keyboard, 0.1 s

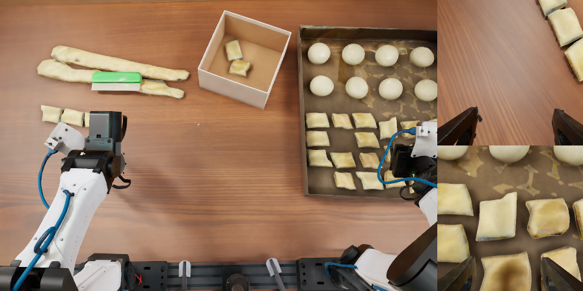R 444 858 257, 6 70 71, 100 -5 -4, 51. L -311 814 220, -56 78 28, 49 4 87, 57. Camera 919, -1 96 29, 100 1 0

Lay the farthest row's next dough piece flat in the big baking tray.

R> d10 r7 w3 L> a2 f5 w8 q2
